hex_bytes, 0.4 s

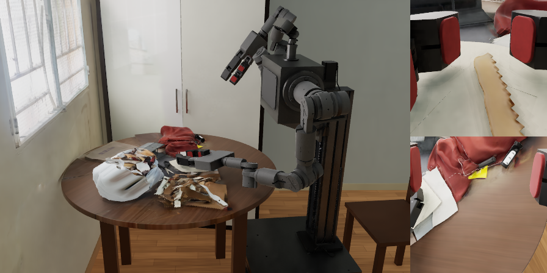R 136 498 2305, -58 81 -6, 43 37 82, 106. L -115 833 1989, -71 19 68, 70 5 71, 39. Camera 880, 0 34 94, 100 0 0

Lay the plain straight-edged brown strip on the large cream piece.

8008008008008008000007FC8078017FA7FE7FA811
